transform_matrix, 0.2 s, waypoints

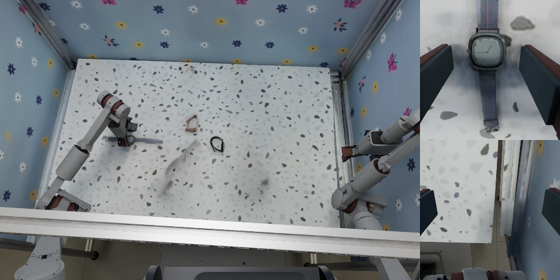R 394 -409 218, 1 0 -100, -2 -100 0, 78. L 550 366 26, 0 0 -100, -100 9 0, 53. Camera 77 55 1212, 36 0 -93, -1 -100 0
right matrix: 1.000 -0.020 0.011 0.394 -0.020 -1.000 -0.002 -0.409 0.011 0.002 -1.000 0.218; gripper: 0.078
left matrix: -0.087 -0.996 0.004 0.550 -0.996 0.087 0.001 0.366 -0.001 -0.004 -1.000 0.026; gripper: 0.053

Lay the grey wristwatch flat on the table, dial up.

right matrix: 1.000 -0.020 0.013 0.394 -0.020 -1.000 -0.002 -0.411 0.013 0.001 -1.000 0.217
left matrix: -0.091 -0.996 0.001 0.549 -0.996 0.091 0.000 0.366 0.000 -0.001 -1.000 0.018; gripper: 0.049
